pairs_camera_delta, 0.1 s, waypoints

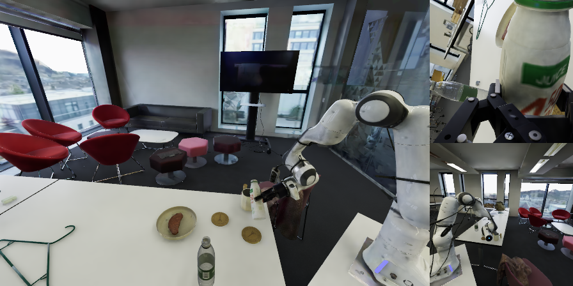R 210 300 889, -92 37 -8, 16 56 81, 59. Camera 747, 1 -93 -37

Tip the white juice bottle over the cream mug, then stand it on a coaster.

position x=-23 y=-4 z=-9 rotation rx=-25.3 ry=+12.0 rz=-2.4 grip=-39
